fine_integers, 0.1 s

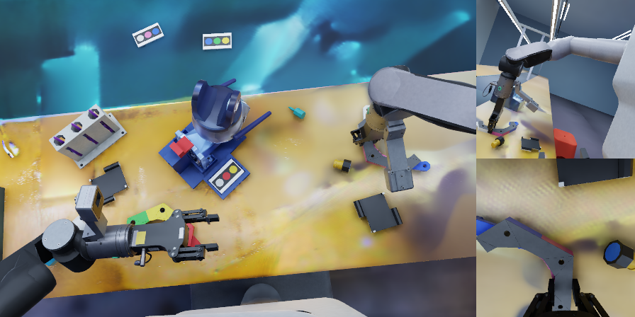R 379 -286 21, 1 -9 -100, -5 99 -9, 22. L 194 69 204, -2 -100 9, -92 5 39, 49. Camera 151 -13 854, 25 3 -97, -9 -99 -6
37895,-28580,2121,-744,31292,-1480,2199,19419,6914,20408,12896,-8644,9227,4859

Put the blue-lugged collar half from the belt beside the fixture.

37484,-28038,4934,-739,31247,-940,0,18665,5793,19162,12802,-8677,9307,4902
